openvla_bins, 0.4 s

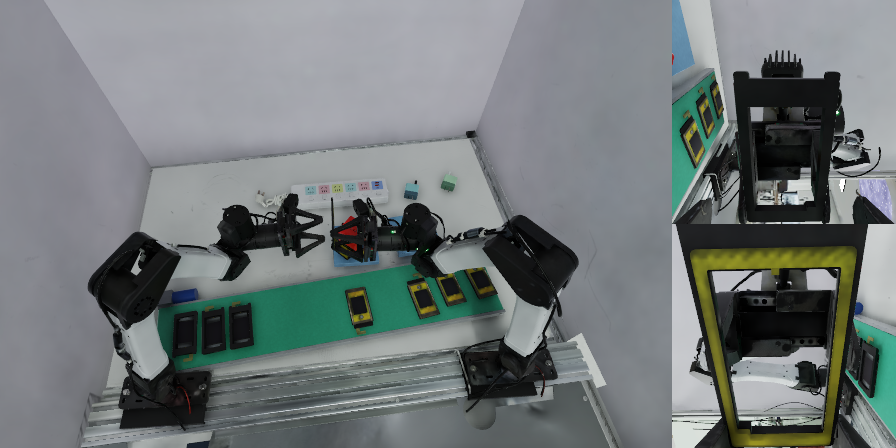R 3 37 872, -100 3 2, 3 55 83, 57. L -42 15 891, 99 -11 4, -3 -55 -83, 82. Camera 967, -3 -54 -84

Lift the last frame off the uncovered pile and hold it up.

125 132 125 128 126 124 112 132 130 124 130 130 129 224
